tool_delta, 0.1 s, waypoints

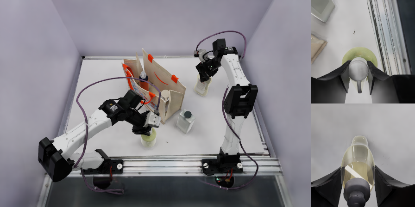R 286 820 646, -35 90 28, 68 4 73, 51. L -27 777 299, 73 67 -17, -20 -3 -98, 29. Camera 961, 0 87 50, 100 0 0

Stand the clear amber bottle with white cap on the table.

R514501480497506497459 L504497500500502502471
